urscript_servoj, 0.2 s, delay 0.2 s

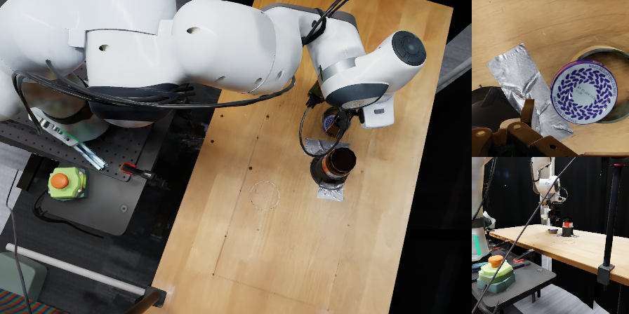R joints -2 43 27 -92 -26 127 50, 633 225 74, -5 -7 -100, 26 96 -8, 87. Camera 492 -150 949, -8 20 -98, 93 37 0
servoj([-0.0392, 0.7557, 0.4732, -1.6057, -0.4596, 2.2090, 0.8731])
rq_move(1)

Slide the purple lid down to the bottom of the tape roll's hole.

servoj([-0.0275, 0.7980, 0.4552, -1.5978, -0.4768, 2.2430, 0.8799])
rq_move(3)
